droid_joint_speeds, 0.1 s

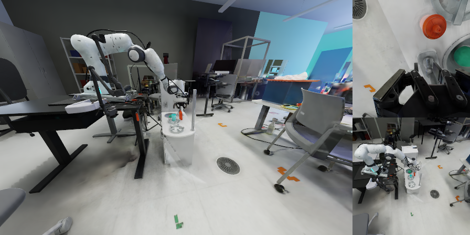R joints -3 82 13 -68 -15 158 -62, 718 124 80, 15 13 -98, -95 29 -11, 37. Camera 539 -938 453, 10 91 -39, 99 -10 0

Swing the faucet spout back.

[0.01, -0.50, -0.03, -0.43, 0.25, -0.08, 0.57, 0.58]
